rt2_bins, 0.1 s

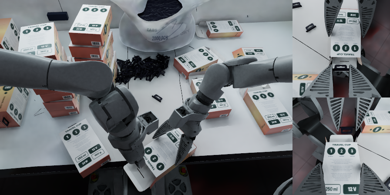R 340 -108 58, -29 47 -84, 86 52 0, 117. L 294 2 107, 6 -9 -99, -84 -54 0, 49. Camera 16 -10 804, 61 -5 -79, -8 -100 0

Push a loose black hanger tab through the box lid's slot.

0 128 128 128 128 128 128 13 125 127 123 131 130 127 162
